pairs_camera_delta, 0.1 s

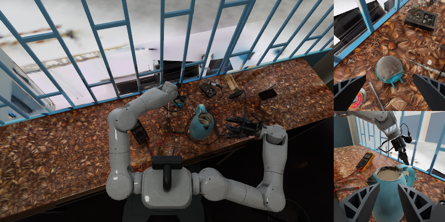R 347 71 1089, -89 -24 40, 41 -81 43, 31. L 73 -104 1289, 26 1 97, 85 48 -23, 89. Camera 1232, 2 -46 -89

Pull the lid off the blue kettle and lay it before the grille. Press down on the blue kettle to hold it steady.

done
